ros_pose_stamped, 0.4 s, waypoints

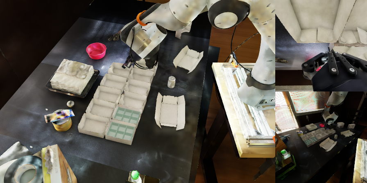R 642 -233 32, 53 -16 -83, 29 96 0, 2. Camera 580 717 916, -1 -65 -76, -100 1 0
pose: {position: {x: 0.6424, y: -0.2332, z: 0.0321}, orientation: {x: 0.143, y: 0.947, z: -0.040, w: 0.285}}
gripper: {position: 0.0023}

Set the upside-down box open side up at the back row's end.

pose: {position: {x: 0.6552, y: -0.2293, z: 0.0359}, orientation: {x: 0.131, y: 0.946, z: -0.041, w: 0.294}}
gripper: {position: 0.0004}
